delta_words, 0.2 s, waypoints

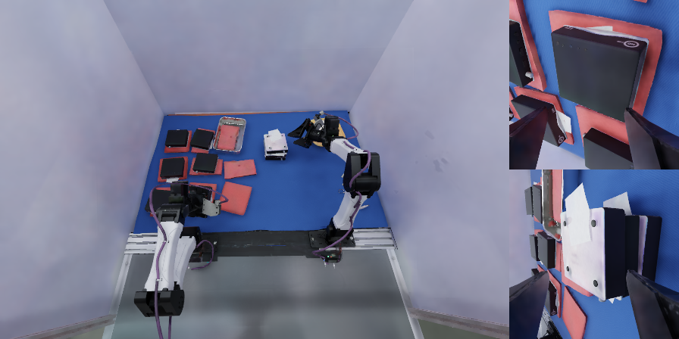R 195 819 626, -73 42 55, 51 86 3, 71. L -258 844 309, 24 84 48, -8 52 -85, 71. Camera 955, 0 88 47, 100 0 0

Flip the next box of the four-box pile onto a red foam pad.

R tipaway 0 open 1 L right 32 up 18 away 34 tipnear 3 tipright 9 close 1
